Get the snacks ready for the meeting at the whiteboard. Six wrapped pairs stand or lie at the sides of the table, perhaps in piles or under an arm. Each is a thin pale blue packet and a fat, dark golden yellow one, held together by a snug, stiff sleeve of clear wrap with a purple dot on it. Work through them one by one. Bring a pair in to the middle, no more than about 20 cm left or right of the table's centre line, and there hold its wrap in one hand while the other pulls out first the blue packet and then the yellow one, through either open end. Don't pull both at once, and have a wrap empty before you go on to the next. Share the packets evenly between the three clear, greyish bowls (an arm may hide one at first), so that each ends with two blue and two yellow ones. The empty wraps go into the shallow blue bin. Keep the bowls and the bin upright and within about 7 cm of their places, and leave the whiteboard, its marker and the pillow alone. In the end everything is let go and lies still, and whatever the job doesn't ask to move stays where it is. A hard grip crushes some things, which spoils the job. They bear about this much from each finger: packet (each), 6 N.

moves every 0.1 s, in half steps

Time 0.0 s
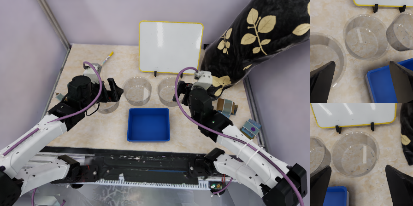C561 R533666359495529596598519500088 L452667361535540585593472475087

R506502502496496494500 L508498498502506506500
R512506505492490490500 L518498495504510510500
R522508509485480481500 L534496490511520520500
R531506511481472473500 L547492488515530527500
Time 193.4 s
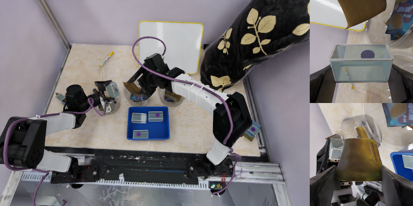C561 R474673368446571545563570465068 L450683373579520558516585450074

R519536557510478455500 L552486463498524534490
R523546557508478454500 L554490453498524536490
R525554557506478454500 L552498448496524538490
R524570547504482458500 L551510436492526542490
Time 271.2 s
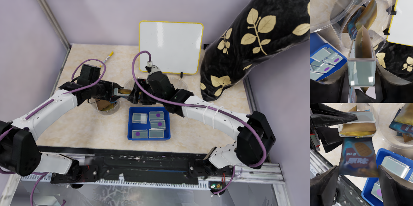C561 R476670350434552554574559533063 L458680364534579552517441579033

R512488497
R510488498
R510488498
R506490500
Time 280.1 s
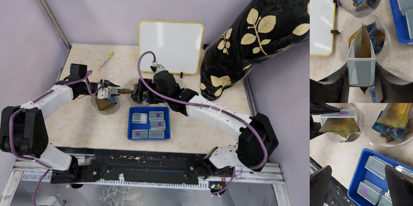C561 R482673353438556555578553533086 L457681368592535516493557418033

R442476501493496516500 L521484477512524497490
R448476506497496514500 L521484477506520498490
R454476510501496512500 L519484477500514496490
R458476510503496512500 L519484477496512494490
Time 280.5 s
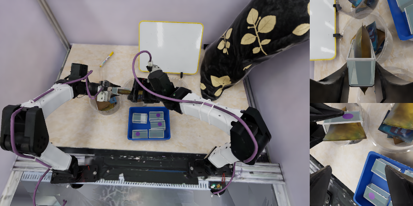C561 R478675354437556554577556531086 L457681368592536514487562423033

R462476508504494510500 L519484477494510494490
R466474508504494510500 L519484477492510494490
R466472508504494510500 L517486479492510494490
R466474508504494510500 L511490483494506494490
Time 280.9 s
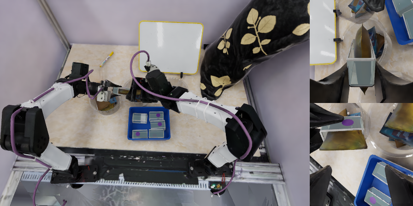C561 R475676356437556554576557531086 L459679366593534510486562423033

R466476508504494510500 L505498488494504496490
R470474503504494508500 L500504492494500498490
R474470499504494508500 L500506496
R476466497504494510500 L498504498
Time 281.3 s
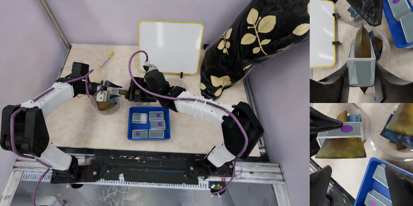C561 R474677357437556554576557531086 L460678365594533508485561422033

R478466497504496510500 L498504500
R478468497504496508500 L500504500
R480470497504496508500 L498504500
R482472497502496506500 L498504500
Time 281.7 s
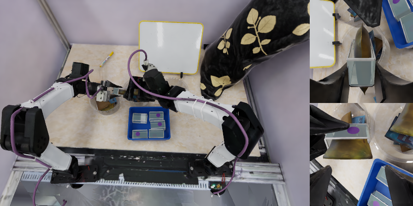C561 R472675357435554554575558532086 L460678365594533508485561422033

R490482498 L498504500
R496492498 L498504500
hold
R502506498
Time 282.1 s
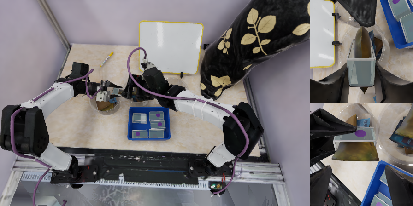C561 R471673357433552554573559533086 L460679365594533508486561422033

R502506498
R502506498
R502506498
R502506498
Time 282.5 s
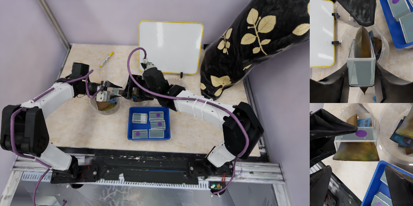C561 R471673357433552554573560533086 L460679365594533508486560422033

R502506498
R502506498
R502506498
R502506498
R502504500
R502504500
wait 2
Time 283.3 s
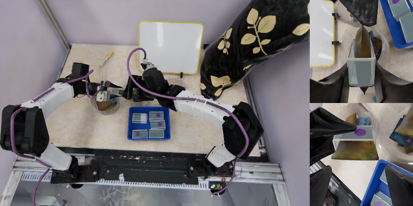C561 R471673357434553553573559533086 L460679365594533508486560422033

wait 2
R496500502
R490498504
R484500509
R480498511
R479500515500502502500
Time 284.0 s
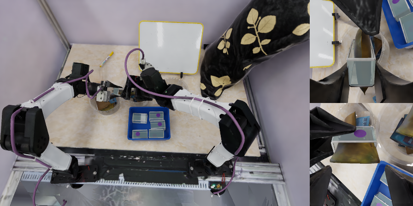C561 R469675358434554552574559533086 L460679365594533508486560422033

R479500517
R483498515
R485494515
R485490515
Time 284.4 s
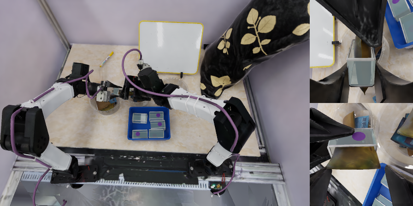C561 R467677359435556551575559531086 L460679365594533508486560422033

R483490517504502504500
R481490519504502506500
R481492517504502506500
R485488515506502506500
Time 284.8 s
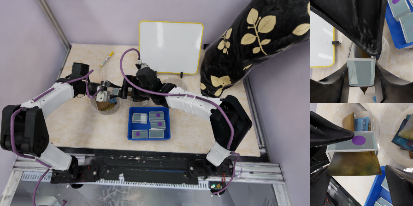C561 R466679360435556551575559531086 L460679365594533508486560422033

R489486513506502506500
R491482512506502506500
R493480512506502506500
R493482512506502506500
R493482512506502506500
R492482510506502506500
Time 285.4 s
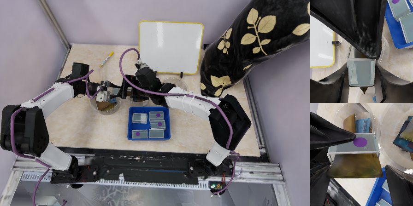C561 R465678360434555551574559531086 L460679365594533508486560422033

R494486508504502504500
R498492506
R500496504
R500500500
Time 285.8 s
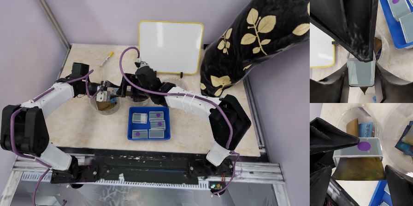C561 R464677361434553553573560532086 L460679365594533508486560422033

hold
hold
R500502500500500498478
R500502500500500498478
R500502500500498500484
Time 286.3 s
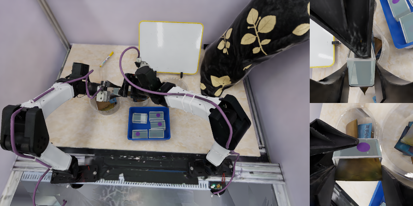C561 R464677362434553553574560531069 L460679365594533508486560422033

hold
R500502496
R502500496
R506498496
R508496494500500500507
R514492489 L498502502
R517490485 L496504504500498504490
R521486481 L494506504
R527484479 L492506506
R531480475 L490508508500496506490
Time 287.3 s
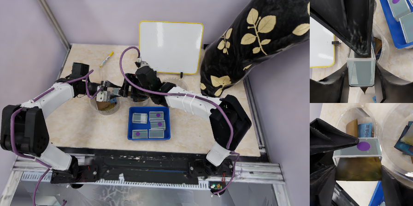C561 R465676361434553553574560531068 L460679365594533508486560422033

R533478472 L488510511500496508490
R535478472 L486512511500496508490
R535478472 L485514513502494510490
R537478472 L483516515502494510490
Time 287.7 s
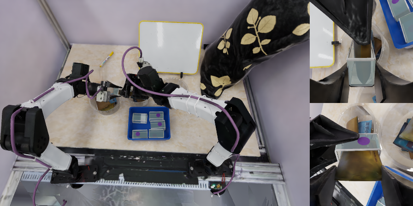C561 R467674359434553553574560531068 L460679365594533508486560422033

R537478472 L481516517502492510490
R539476470 L479518519503492512490
R541474468 L477520521503492512490
R543474468 L477520521503492512490
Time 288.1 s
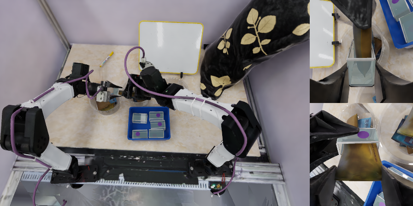C561 R470672357435553554574559531068 L460679365594533508485561422033

R541476470 L477520521501492512490
R537478472 L477520519501490512490
R527482479 L477518519501490512490
R523484483 L481514517500492510490
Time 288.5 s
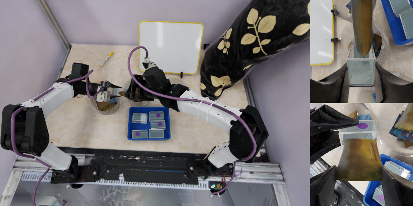C561 R473669354435554554574559531068 L458680366593535510485561422033

R523486483 L485510515500494508490
R527490481 L489508513500496506490
R529492479 L492502508
R525498481 L498496504
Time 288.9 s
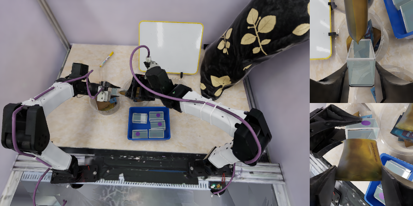C561 R474666353434552554574560532068 L457682367591539512485560421033

R521502483 L500492502
R517506487 L500494500
R517508487 L500494500
R517506487 L502496500
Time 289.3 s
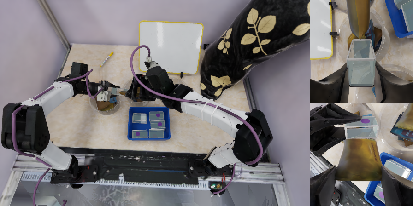C561 R475666353434553554574560531068 L456682368591539512485560421034

R517506487 L502496500
R514504489
R508500494
hold
